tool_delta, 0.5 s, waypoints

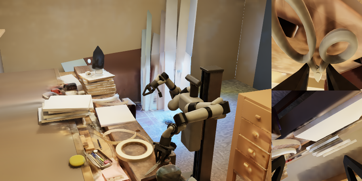R 65 730 1917, -74 63 -24, -6 -41 -91, 89. L 125 825 1173, -27 90 -33, 77 0 -64, 26. Base. Camera 913, 0 34 94, 100 0 0

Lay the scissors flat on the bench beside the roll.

L503499509500499500474 B500500500
